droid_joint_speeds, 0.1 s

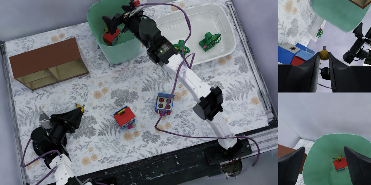R joints 28 137 141 -5 2 20, 614 24 351, 90 43 -2, 40 -86 -32, 91. L joints 23 81 29 19 57 -85, 330 271 155, 76 -58 -29, 45 14 88, 17. Camera 57 88 1387, 22 -6 -97, -27 -96 0

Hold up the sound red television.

[0.14, -0.23, -0.15, -0.44, 0.15, -0.04, 0.00, 0.00, 0.00, 0.00, 0.00, 0.00, 0.00, 1.00]
